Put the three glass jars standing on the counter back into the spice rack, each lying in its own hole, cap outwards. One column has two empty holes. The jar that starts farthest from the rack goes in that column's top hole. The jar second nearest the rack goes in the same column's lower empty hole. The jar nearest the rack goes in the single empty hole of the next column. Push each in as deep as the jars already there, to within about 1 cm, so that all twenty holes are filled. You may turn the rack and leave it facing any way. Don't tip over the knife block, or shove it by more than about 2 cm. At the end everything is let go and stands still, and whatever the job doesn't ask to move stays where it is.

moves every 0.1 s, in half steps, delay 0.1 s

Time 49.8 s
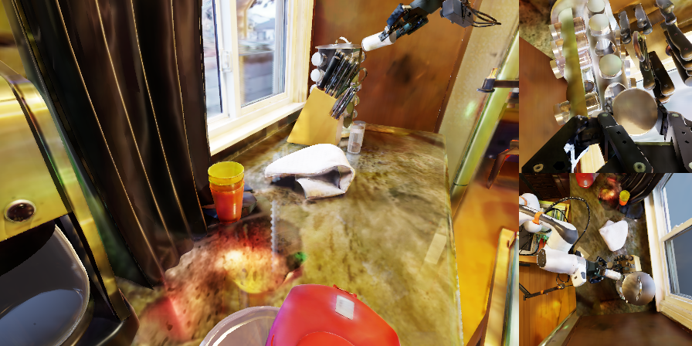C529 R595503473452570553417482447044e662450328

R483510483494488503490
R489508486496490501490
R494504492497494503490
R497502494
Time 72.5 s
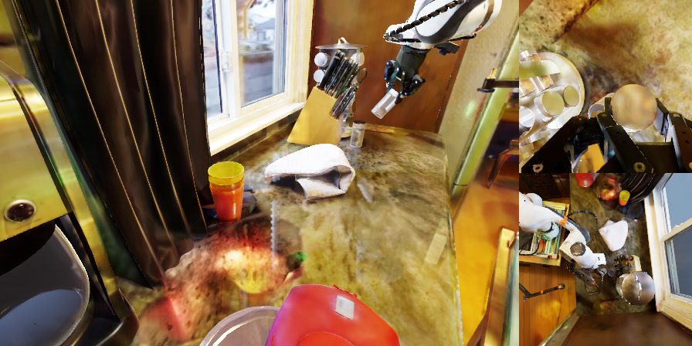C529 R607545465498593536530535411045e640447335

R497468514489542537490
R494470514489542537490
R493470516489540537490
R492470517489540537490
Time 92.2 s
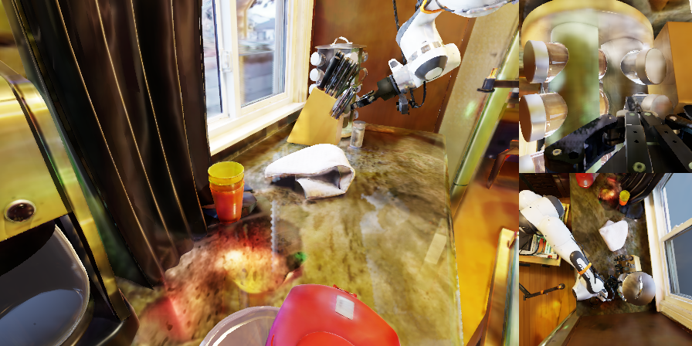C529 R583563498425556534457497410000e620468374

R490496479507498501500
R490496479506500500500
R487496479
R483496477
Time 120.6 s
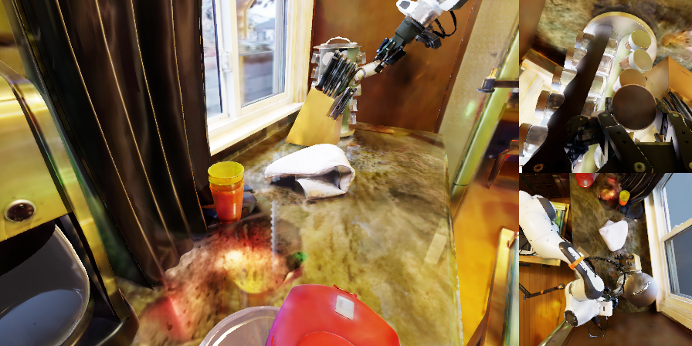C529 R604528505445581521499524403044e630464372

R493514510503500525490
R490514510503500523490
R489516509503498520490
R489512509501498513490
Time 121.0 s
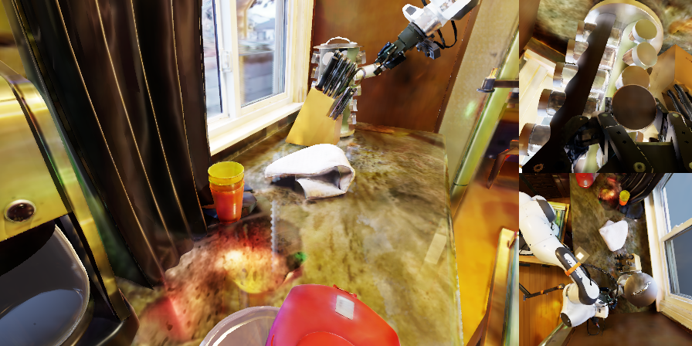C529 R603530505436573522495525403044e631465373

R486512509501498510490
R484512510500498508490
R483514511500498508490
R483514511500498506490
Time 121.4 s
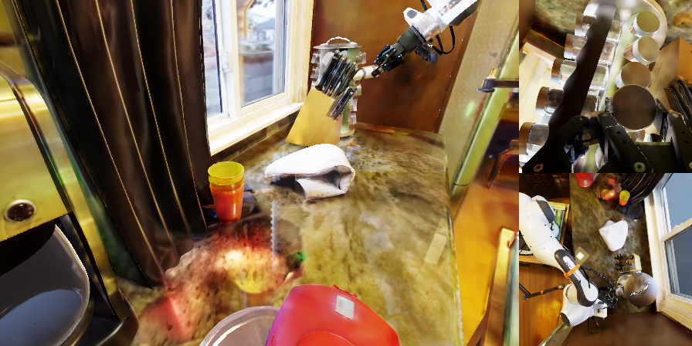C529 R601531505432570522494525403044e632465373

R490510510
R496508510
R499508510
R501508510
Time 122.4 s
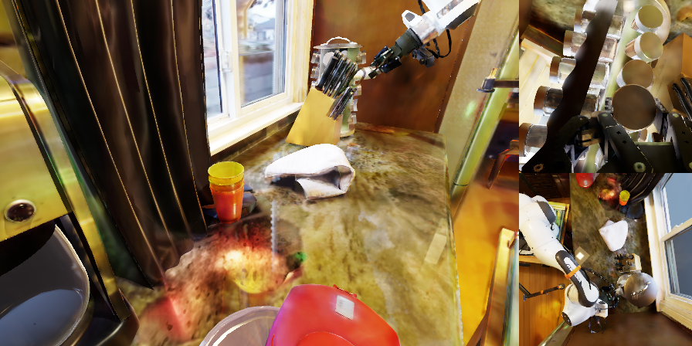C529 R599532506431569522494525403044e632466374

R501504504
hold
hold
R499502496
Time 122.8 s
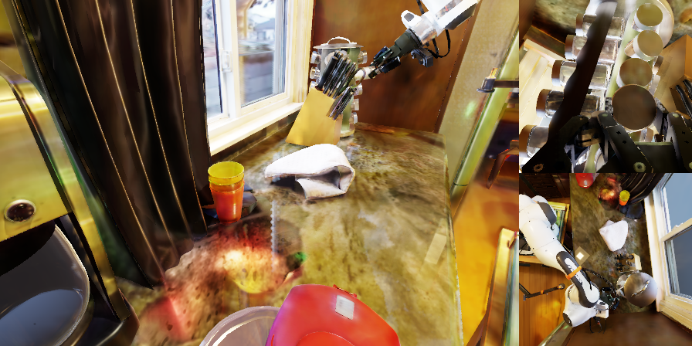C529 R600532507431569523494526404044e632467375

R500502494
R500502494
R500502494
R500502494
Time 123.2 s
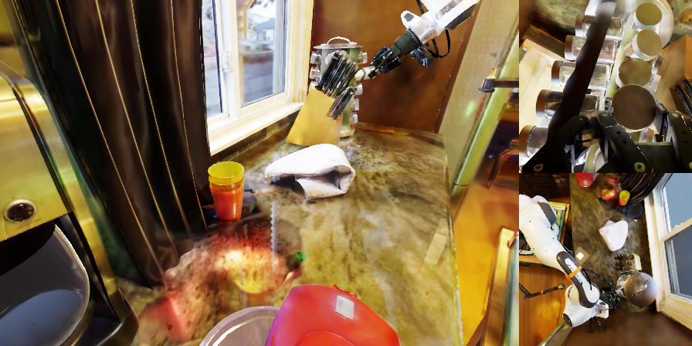C529 R599532507431569522495526403044e632467375

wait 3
R494502494496508501490
R489502492493514501490
R482504487489520503490
R476504485489526503490
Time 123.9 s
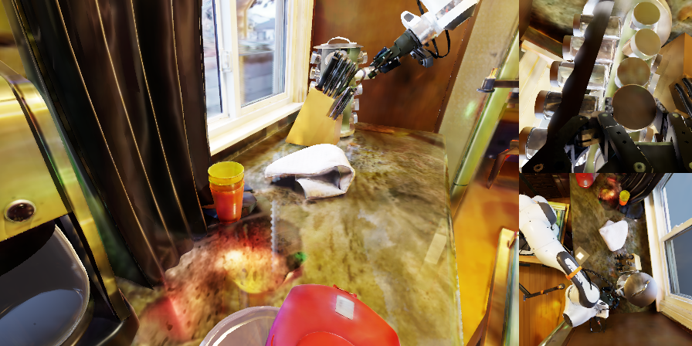C529 R599533507431569522492523403044e631466375

R472504480489528503490
R472502475489530503490
R473502473489530503490
R474502472487532504490
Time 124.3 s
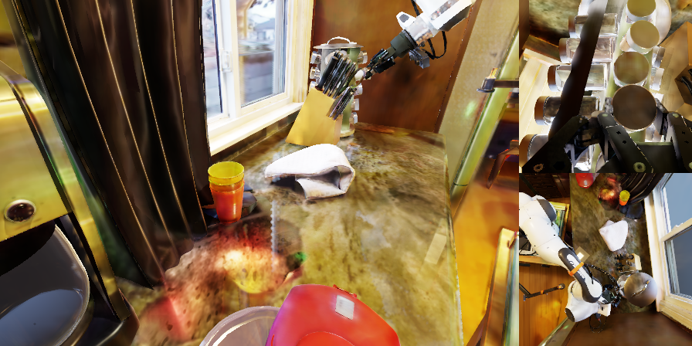C529 R595533506433569526481517403044e629464372

R476502470487532504490
R476500470487530504490
R476500470489530506490
R476500473489530506490
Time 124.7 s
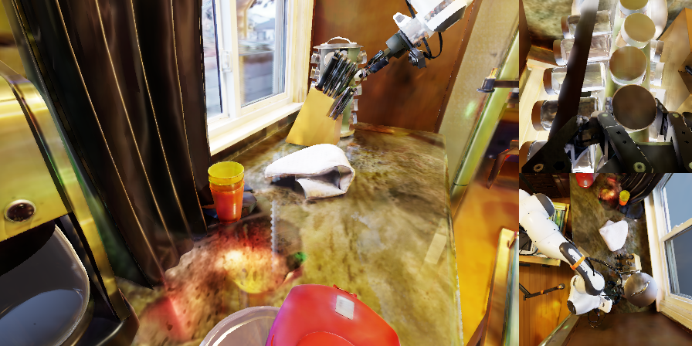C529 R591534505435570530468511406044e628462369

R477500475489530506490
R479500476490528504490
R484500479493522504490
R486500483494516503490
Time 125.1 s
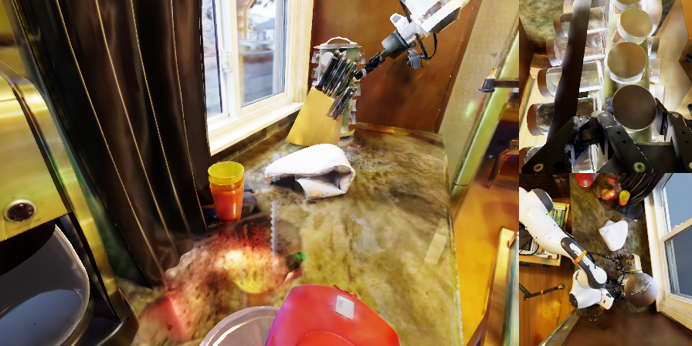C529 R588534503437570533458506409044e627460366

R486500486497514503490
R486500492497512503490
R486500492499510501490
R489500492499508501490
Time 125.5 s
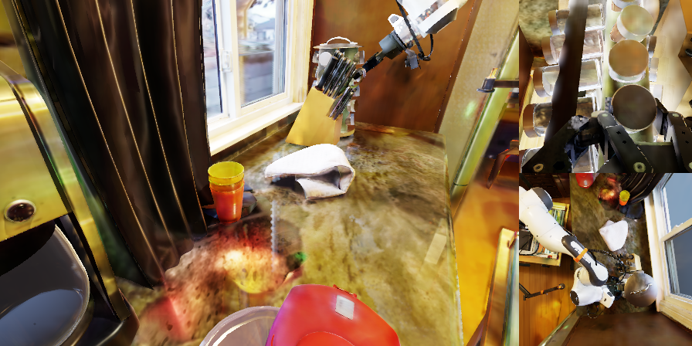C529 R586534503438570534455503411044e626460365

R491500492500508500490
R493500493500508500490
R493500493500506500490
R493500493500506500490
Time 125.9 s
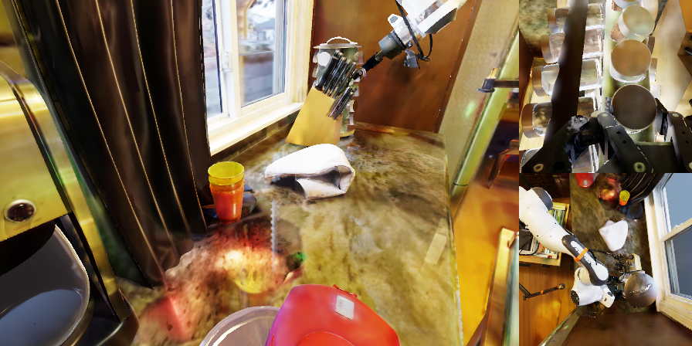C529 R586534503438570534454503411044e626460365

R493500493
R494500494
R496500496
R499500496
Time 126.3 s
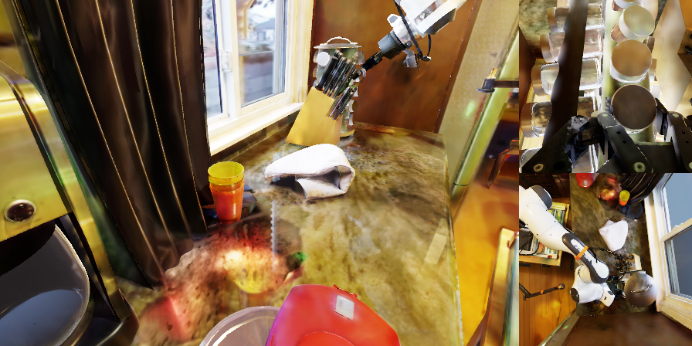C529 R585534502439570536452503412044e626459364

hold
hold
R506500500
R506500500
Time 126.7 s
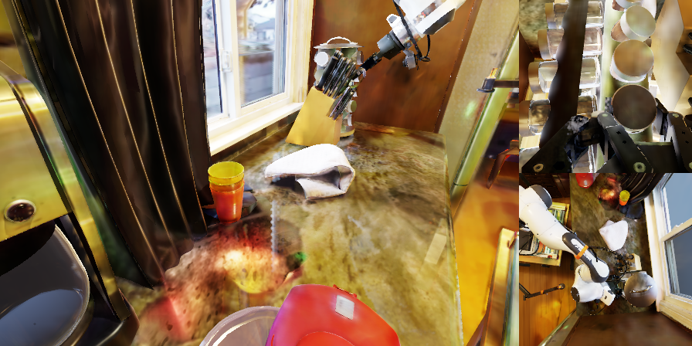C529 R584534502439570536452503412044e626459364

R506500500
R506500500
R506500500
R506500500
R506500500
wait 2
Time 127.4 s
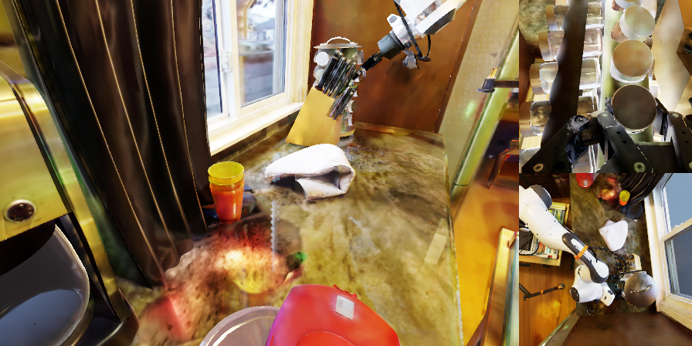C529 R585534502439570536452503412044e626459364

hold
hold
hold
R497500497
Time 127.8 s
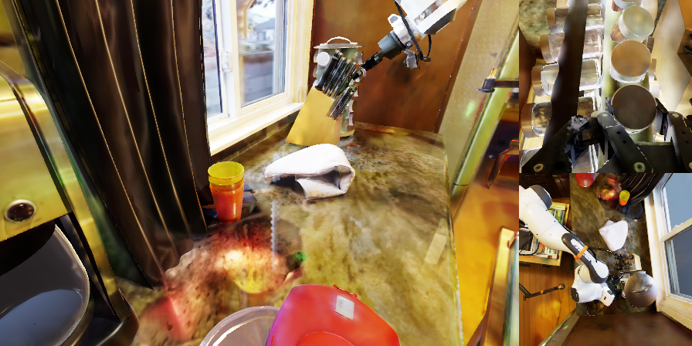C529 R585534502439570536452503413044e626459364

R497500497500498500522
R497500497500498500522
R499500499500498500522
R499498501503500500516
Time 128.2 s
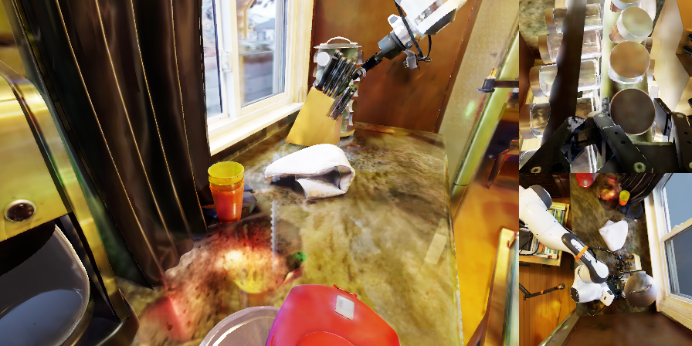C529 R585535502438571535452502412058e626459364

R499494504503500500507
R499492504
R499492504
R499492504
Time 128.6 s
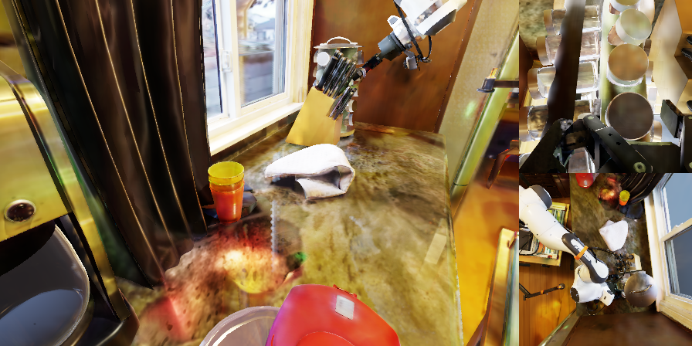C529 R585535502438571535453503412066e626459364

R499494504
R499496504
R499498504
R499500504
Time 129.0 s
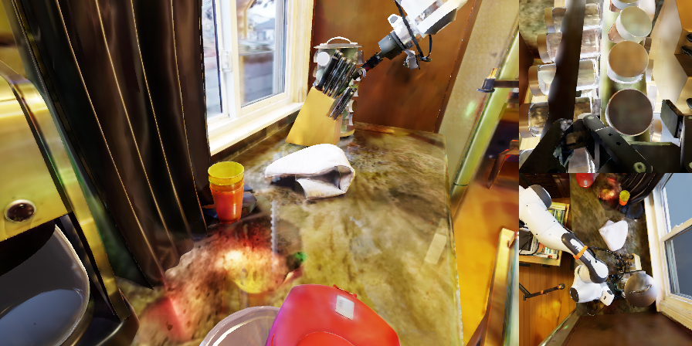C529 R585534502438570536453503412066e626459363

R520496494
R540492483
R565496469
R583502456
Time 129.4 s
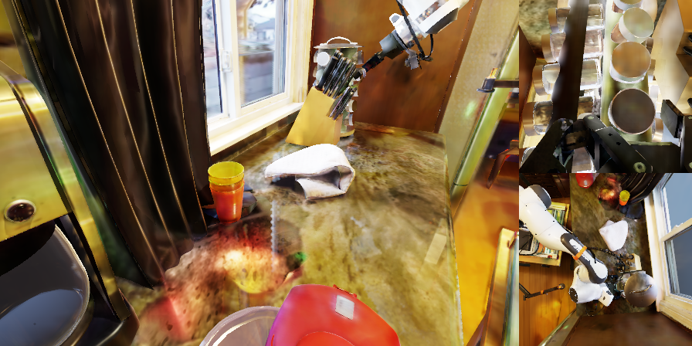C529 R589533502439570537452504412066e627458363

R565534457497498500508
R538564464494494503508
R513582473493494501506
R499594484493494501506
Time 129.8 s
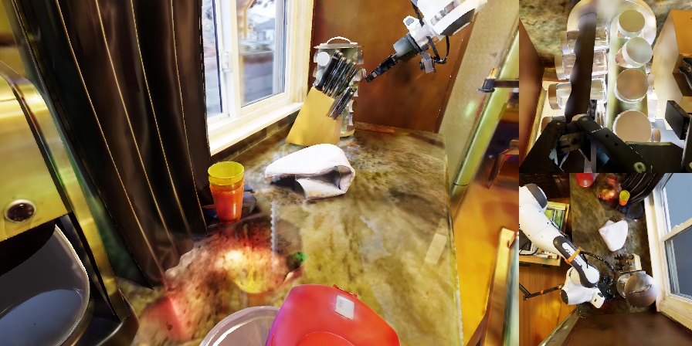C529 R597539497439570537452504412074e629457361

R494592494493494501506
R493582501496496501506
R496570504
R499550507497498500500
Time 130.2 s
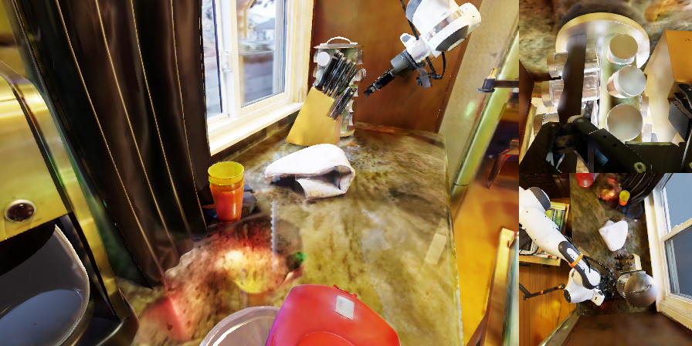C529 R596551496437570534454501411080e628459365

R501542507
R500534508
R500532508499498501500
R500530508
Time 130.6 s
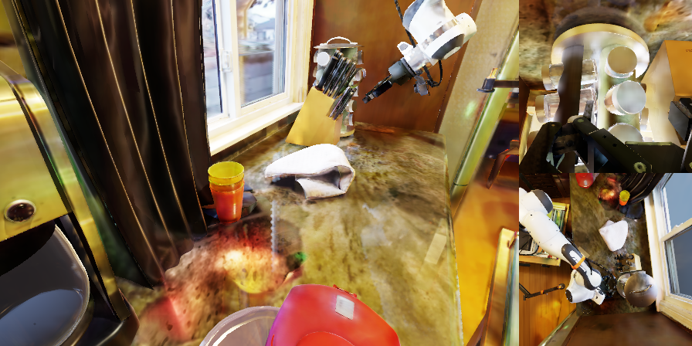C529 R596555496437571533455501411080e627461367

R501530510
R500530511
R500528511
R500524511
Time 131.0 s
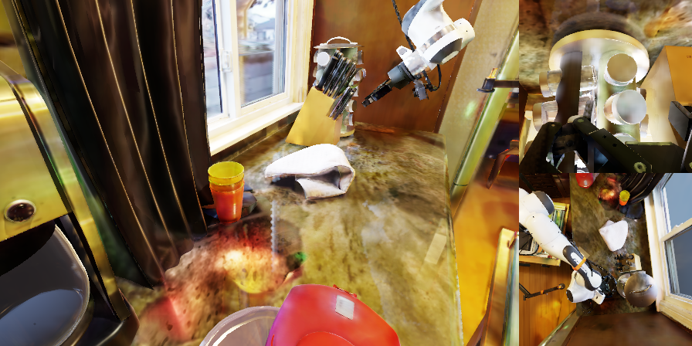C529 R596558496437571532455500411080e627462368

R500518511
R500512511
R500508511
R501508513
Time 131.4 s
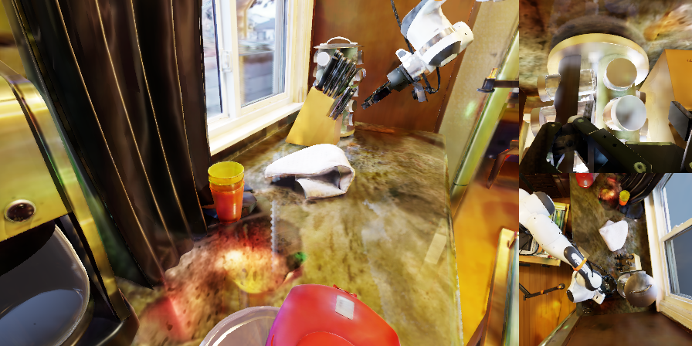C529 R595560496437571532455500411080e627462369

R501508513
R500506511
R499504507
R499502504
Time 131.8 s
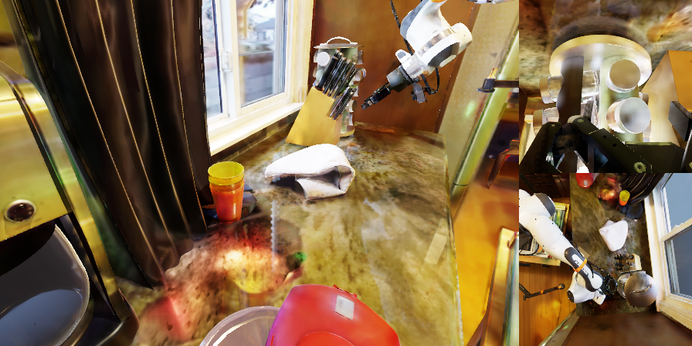C529 R596561497437571532455500411080e627463370

hold
hold
hold
hold
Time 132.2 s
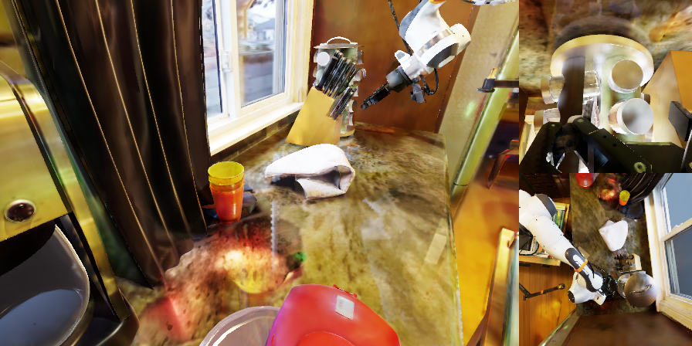C529 R595561498437571532455500411080e627464371

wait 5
R480500500499506499500
R465502504499510499500
R465502504499512499500
R460504506497512500495
R466506506496512499495
R473508507496510499500
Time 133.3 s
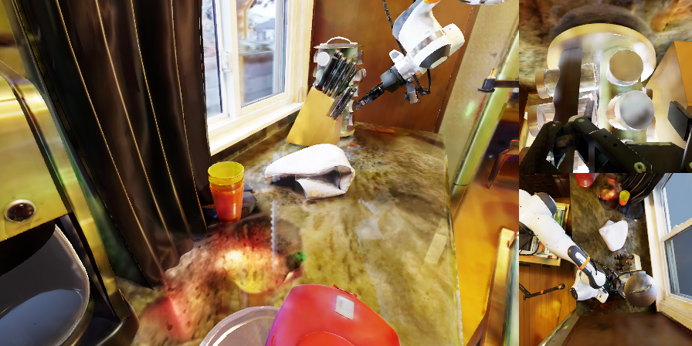C529 R590560499438570535452501412075e625464370

R479508507496510499500
R482508510497508497495
R482508513499506499495
R482508516499506499500
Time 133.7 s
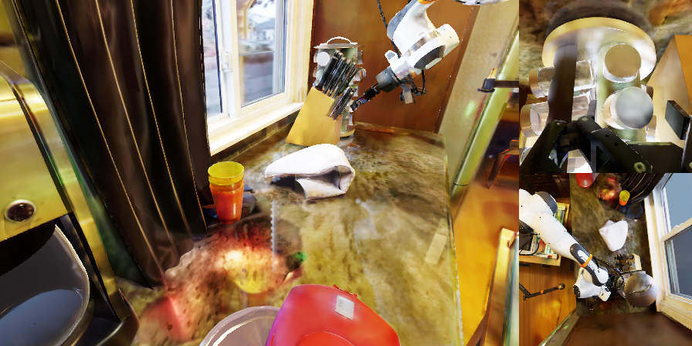C529 R587561499439570536450500413070e624464370

R480508517
R483508517
R486508514496504499490
R490506513496504499490
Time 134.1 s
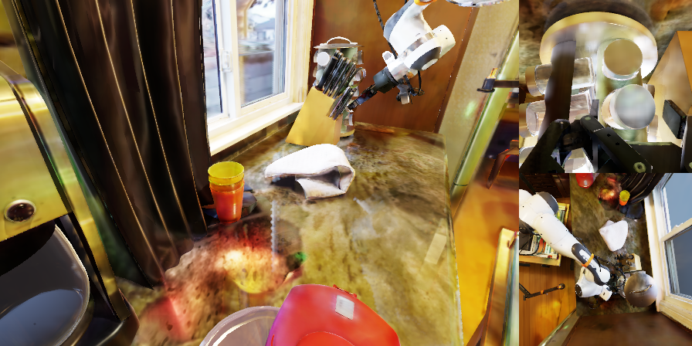C529 R585561500439570536450500413068e623465371

R494504511499504499492
R496504507
R497504506
R497504506
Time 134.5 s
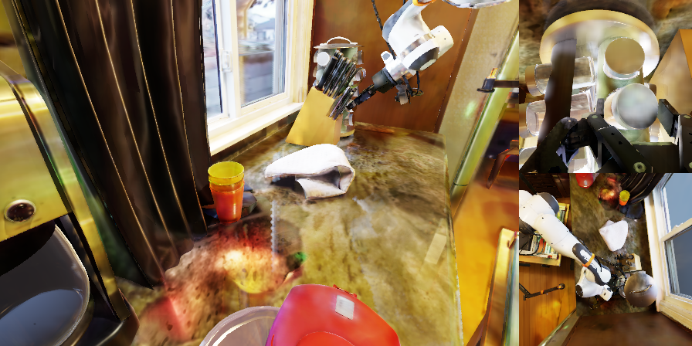C529 R584562501439570536450500413060e623465372

R497504506
R496504504
R499502504
R501502501
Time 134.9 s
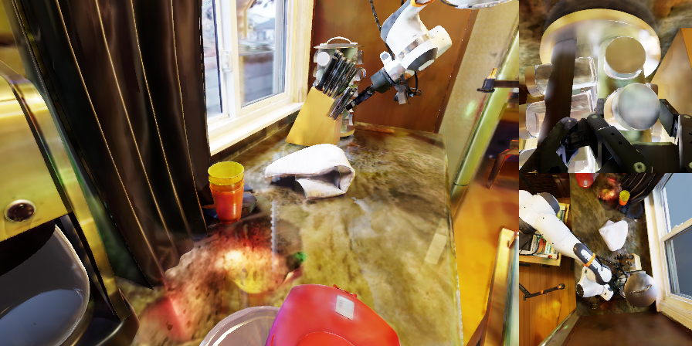C529 R584562501439571536449500414060e622466372

R503500500499500499494
R504500499499500499494
R504500499499500499495
hold
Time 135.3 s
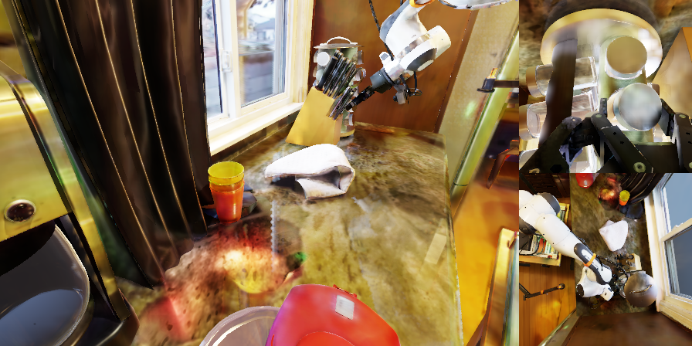C529 R584562502440571537448500415054e622466372

hold
hold
hold
hold
hold
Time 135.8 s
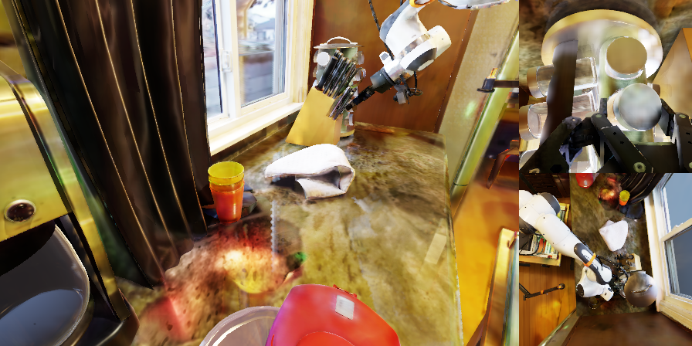C529 R584562502440571537448500415054e622466372

hold
R499498499500500500460
R499498499499500501460
R499498499500500500460
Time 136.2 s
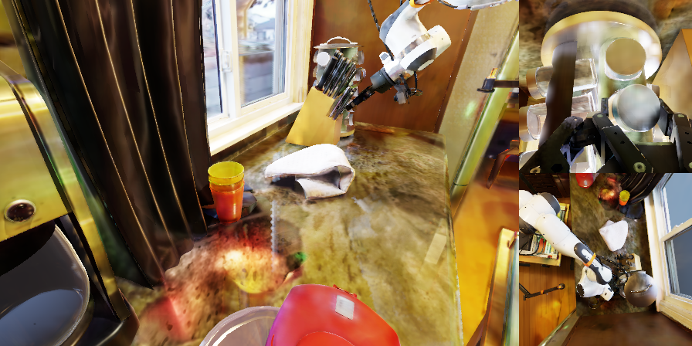C529 R584562502440571536448500414050e622466372

R499498499500500500460
R499498499501500501460
R499498499501500501460
hold
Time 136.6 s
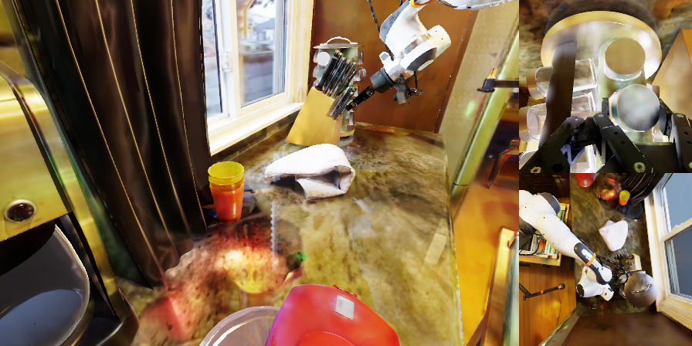C529 R584562502440571536448500415050e622466372

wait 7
R499498499501496501490
R497498497500492500490
R494498497500488500490
R493498496499486501490
R494498497500484500490
R499498501500482500490
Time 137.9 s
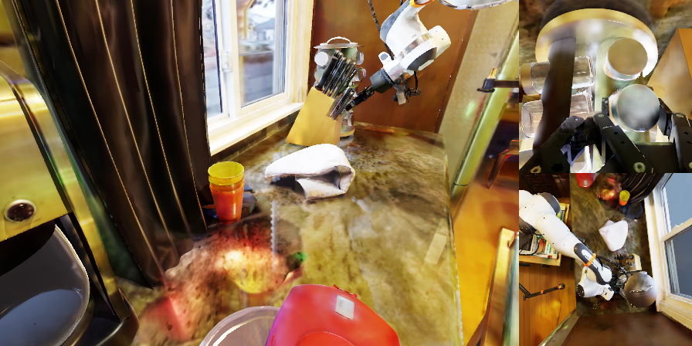C529 R583562500438571534452499412050e622466372

R501498504501482499490
R501500507500482497490
R504500510500488497490
R503500511499490496490
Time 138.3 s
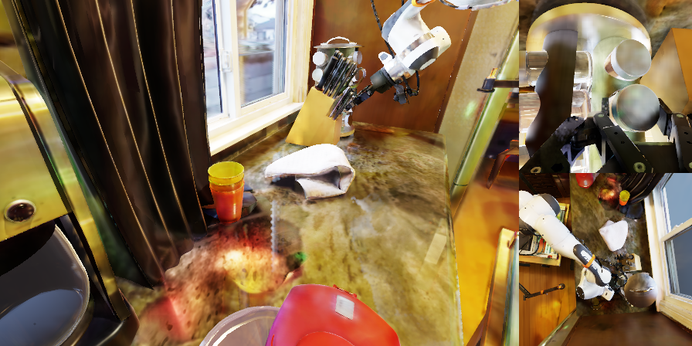C529 R582562499435570530457499410050e623466373

R506500511500494497490
R504500510500494497490
R504500510500494497490
R504500510500494497490
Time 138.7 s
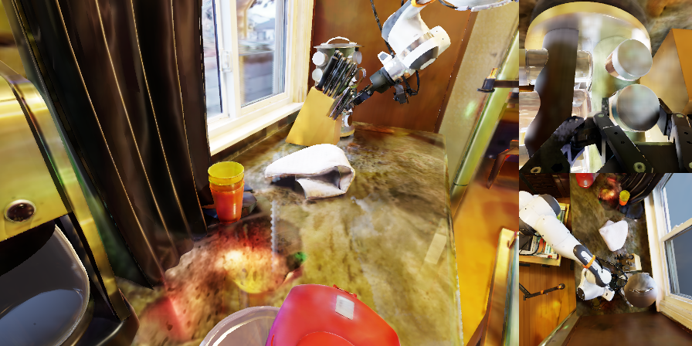C529 R582562499435570529459499409050e623467373

R504500510
R503500508
R501500507
R499500504
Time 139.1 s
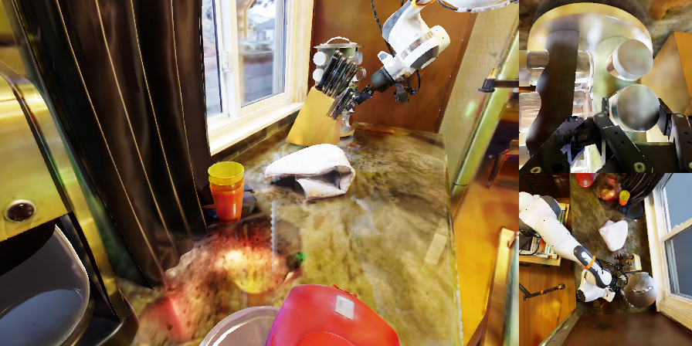C529 R583562501435571528461500408050e623467374

R496500501
R493500499
R493500499
R493500499
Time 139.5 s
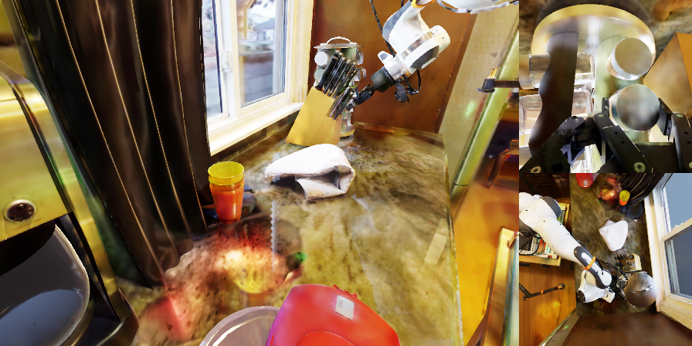C529 R583562501435571528461500408050e623468375

R493500499
R493500499
R493500499
R493500499
R493500499499502501518
R493500499499502501518
R493500499499502501518
R496500499500502500512
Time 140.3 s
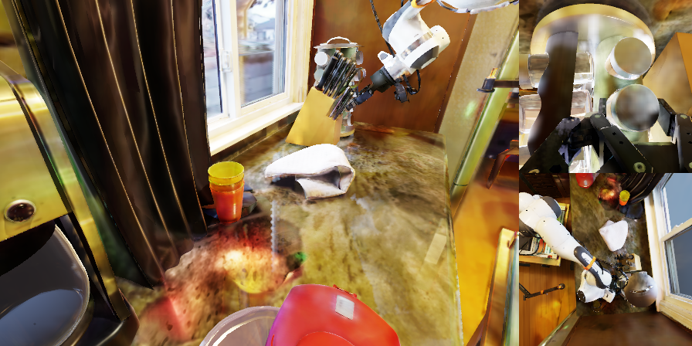C529 R582562501435571528461500408064e623468375

hold
R508504500
R510504499
R510504499
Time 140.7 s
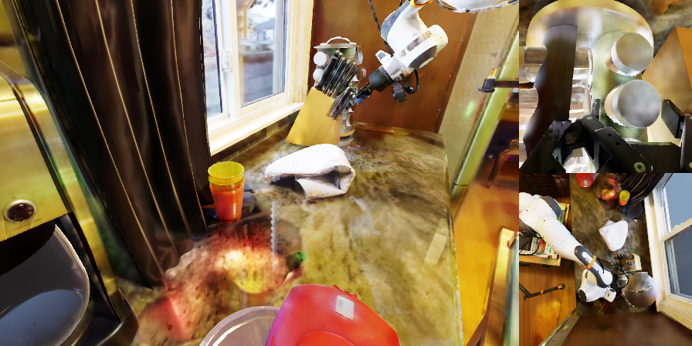C529 R581561501435571528461500408067e623468375

R510506499
R508506497
R507506496
R506504494
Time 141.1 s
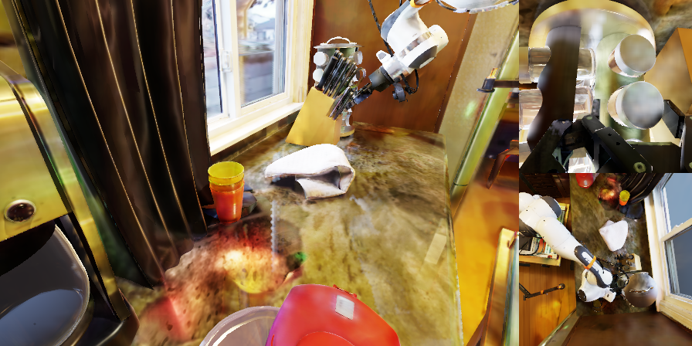C529 R582562501435571528460500408067e623468375

R524498484
R541490476
R561476462
R572462450
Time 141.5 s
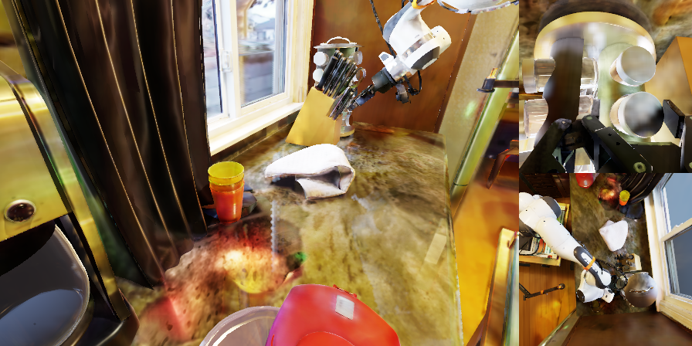C529 R587563501437572529458500409067e624467374

R555460453501494501500
R537428457500492503508
R520398463501490501508
R508372469500490500513
